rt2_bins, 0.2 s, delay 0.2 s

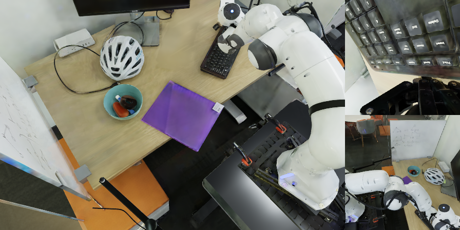R 757 -408 16, 44 -49 -75, 10 86 -50, 1. Camera 121 510 987, 34 -30 -89, -65 -76 1

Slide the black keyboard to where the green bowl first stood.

0 123 126 128 129 128 127 254
